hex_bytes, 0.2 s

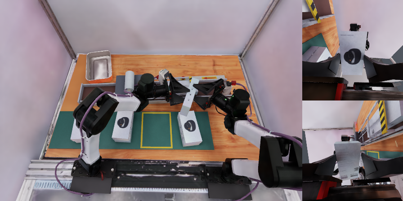R 195 663 434, -64 12 76, 10 99 -7, 85. L 145 660 416, 99 4 14, 4 -100 5, 79. Camera 855, -2 86 51, 100 2 0

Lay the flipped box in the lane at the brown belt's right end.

7E87D981A8AA7F387B0057FF7FB807800800800386
